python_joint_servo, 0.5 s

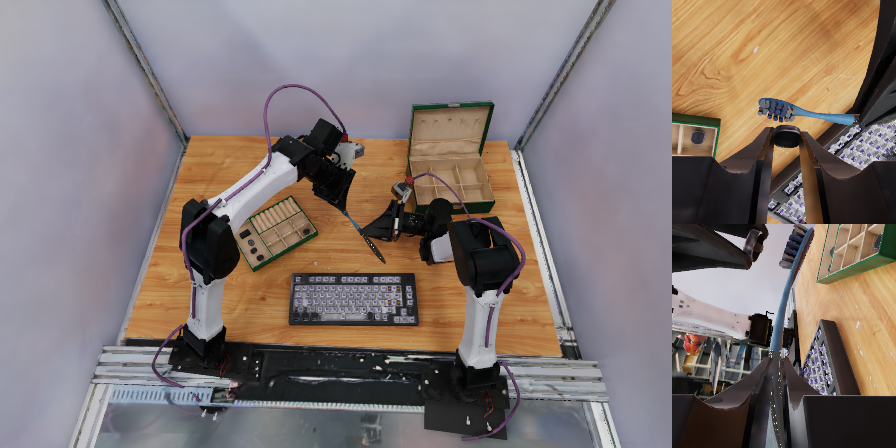R joints 14 122 51 76 -73 78, 333 -41 122, 5 100 2, 27 1 -96, 9. L joints -31 116 111 -57 15 -4, 381 28 162, 25 -46 -85, -54 -80 27, 19. Camera -146 -47 954, 50 9 -86, 13 -99 -3
right.servo_j([0.251, 2.132, 0.887, 1.318, -1.266, 1.363])
right.gripper.move(0.009)
left.servo_j([-0.539, 2.026, 1.939, -0.988, 0.267, -0.063])
left.gripper.move(0.019)

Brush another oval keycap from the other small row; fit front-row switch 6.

right.gripper.move(0.000)
left.servo_j([-0.541, 2.018, 1.955, -0.984, 0.304, -0.058])
left.gripper.move(0.000)
